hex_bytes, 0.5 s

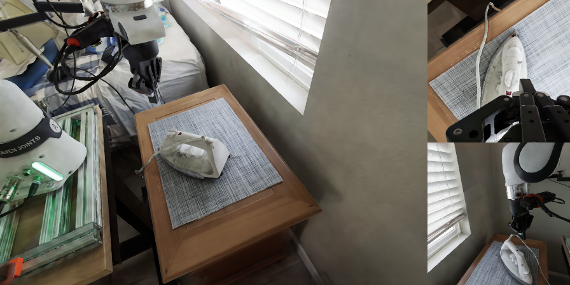R -196 298 428, -14 99 1, 21 2 98, 0. Camera 542, -11 75 65, 99 14 0

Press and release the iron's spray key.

7557A09947B486A90FFF3
